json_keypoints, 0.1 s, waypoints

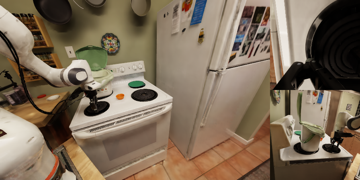R 329 173 20, 0 -3 -100, 57 82 -3, 57. Camera 98 -396 394, 70 57 -42, 60 -80 -9
{"arm": {"points": [329.8, 177.0, 140.4, 307.4, 141.4, 21.6, 351.2, 204.3, 19.3]}}

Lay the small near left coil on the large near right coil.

{"arm": {"points": [330.6, 193.0, 152.9, 317.0, 161.7, 36.4, 337.8, 192.0, 31.7]}}
